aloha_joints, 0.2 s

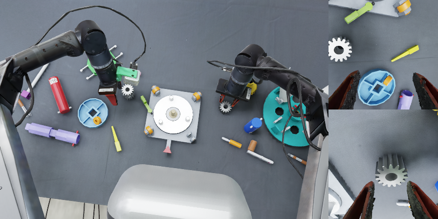R joints 26 159 -107 1 -86 65, 469 -160 56, -25 6 -97, -22 -98 0, 33. L joints -34 146 -92 -15 88 33, 431 202 144, -33 -19 -92, -94 -3 34, 56. Camera 159 23 1027, 26 3 -96, 10 -99 0
[-0.600, 2.556, -1.609, -0.265, 1.528, 0.575, 0.68, 0.451, 2.776, -1.861, 0.010, -1.507, 1.136, 0.40]

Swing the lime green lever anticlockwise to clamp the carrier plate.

[-0.554, 2.622, -1.558, -0.090, 1.508, 0.777, 0.69, 0.451, 2.776, -1.861, 0.010, -1.507, 1.136, 0.42]
